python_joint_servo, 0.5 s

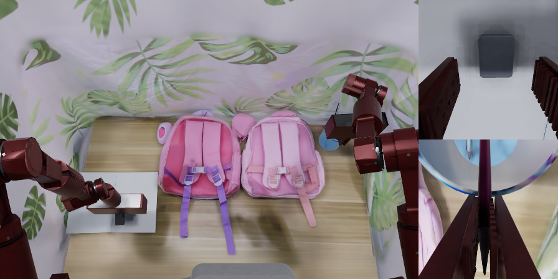R joints 35 102 64 74 -145 -55 152, 535 -398 121, -1 -1 -100, 5 -100 0, 5. L joints 134 -85 -84 -123 -16 -7 23, 309 327 54, 1 0 -100, -1 100 0, 44. Camera 55 45 1228, 40 1 -92, 0 -100 -1
right.servo_j([0.608, 1.788, 1.117, 1.291, -2.522, -0.959, 2.647])
right.gripper.move(0.005)
left.servo_j([2.346, -1.490, -1.461, -2.143, -0.272, -0.117, 0.394])
left.gripper.move(0.044)

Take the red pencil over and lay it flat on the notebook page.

right.servo_j([0.652, 1.794, 1.115, 1.322, -2.529, -0.976, 2.639])
right.gripper.move(0.001)
